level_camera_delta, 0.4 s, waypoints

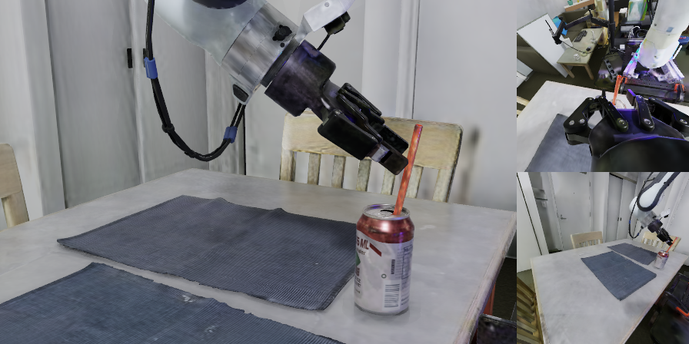R 157 132 637, 80 60 -10, -24 15 -96, 52. Camera 323, 0 23 97, 100 0 0

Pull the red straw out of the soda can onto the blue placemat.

R516508496500501504448
